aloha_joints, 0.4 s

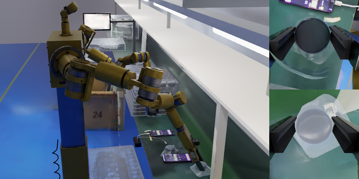R joints -14 40 -7 -81 52 62 77, 599 -483 64, 48 -14 -86, -29 -96 0, 56. L joints 31 85 -36 -75 -53 91 8, 463 96 100, 7 -32 -94, -97 -24 1, 55. Camera 83 -1766 958, 13 93 -34, 99 -14 0
[0.533, 1.478, -0.628, -1.306, -0.917, 1.580, 0.139, 0.61, -0.242, 0.704, -0.127, -1.406, 0.904, 1.081, 1.351, 0.61]

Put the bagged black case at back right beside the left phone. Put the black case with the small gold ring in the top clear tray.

[0.396, 1.406, -0.745, -1.469, -1.016, 1.810, 0.002, 0.42, -0.110, 0.698, -0.135, -1.587, 0.986, 1.122, 1.170, 0.42]
